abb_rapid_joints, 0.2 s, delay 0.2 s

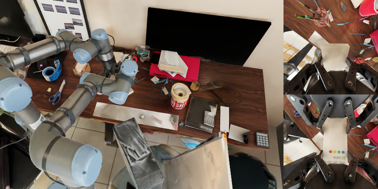R joints -50 -103 -99 -60 103 -56, 506 104 207, -3 27 -96, 99 11 0, 81. L joints -70 -91 -110 -75 73 -75, 498 179 208, 3 -31 -95, 100 9 0, 77. Camera 235 -535 1326, 27 43 -86, 86 -52 0
T_ROB_R: MoveAbsJ [-50.4,-102.9,-98.7,-59.5,103.4,-55.9], vmax, fine, tool0;
T_ROB_R: g_MoveTo 81.5;
T_ROB_L: MoveAbsJ [-70.3,-90.6,-109.6,-74.5,72.8,-75.1], vmax, fine, tool0;
T_ROB_L: g_MoveTo 77.1;

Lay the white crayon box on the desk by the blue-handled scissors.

T_ROB_R: g_MoveTo 87.6;
T_ROB_L: MoveAbsJ [-70.3,-90.6,-109.6,-74.6,72.8,-75.1], vmax, fine, tool0;
T_ROB_L: g_MoveTo 36.4;
